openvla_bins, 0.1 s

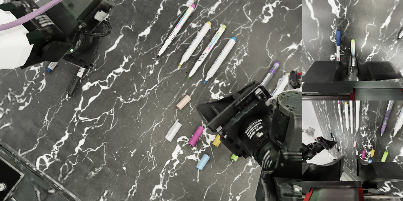R 106 21 667, -27 -50 82, 62 56 55, 38. L -124 -94 778, 16 -17 97, 92 38 -9, 9. Camera 760, -2 -19 -98

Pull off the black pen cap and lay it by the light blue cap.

128 128 128 128 128 128 108 129 126 116 127 131 128 0
